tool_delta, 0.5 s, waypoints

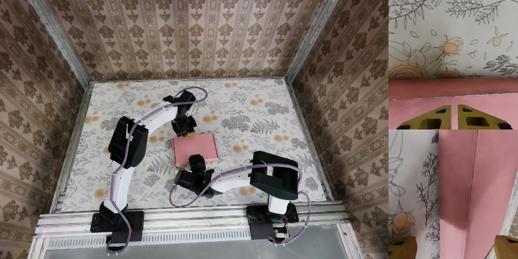R 20 899 365, -10 63 77, -14 -77 62, 57. L -10 881 512, 28 96 3, 90 -28 33, 0. Camera 935, 1 86 52, 100 -1 0

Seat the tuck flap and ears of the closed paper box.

R498515506532503504509 L515524508480497523500
